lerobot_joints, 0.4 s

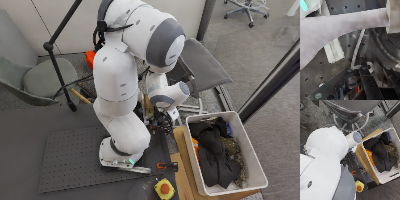R joints 34 6 10 -171 42 149 6, 103 175 134, -49 5 -87, 5 100 2, 18. Camera 76 -287 1028, 5 56 -83, 100 -9 0
{"j1.pos": 34.5, "j2.pos": 6.0, "j3.pos": 9.7, "j4.pos": -170.7, "j5.pos": 41.5, "j6.pos": 149.0, "j7.pos": 6.2, "grip.pos": 21}

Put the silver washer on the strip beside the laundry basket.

{"j1.pos": 32.5, "j2.pos": -6.1, "j3.pos": 6.9, "j4.pos": -172.0, "j5.pos": 31.5, "j6.pos": 138.6, "j7.pos": 13.0, "grip.pos": 1}
